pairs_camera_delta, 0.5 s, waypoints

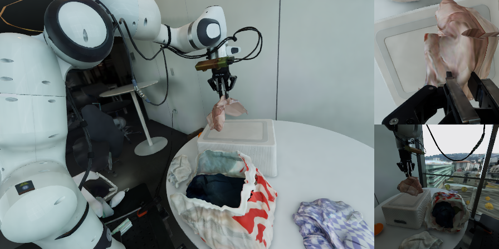R 174 -134 720, 24 88 42, -76 -10 64, 26. Camera 557, -20 -90 -40

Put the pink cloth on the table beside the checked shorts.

position x=+102 y=+50 z=-181 rotation rx=+10.1 ry=+31.6 rz=+11.5 grip=-26
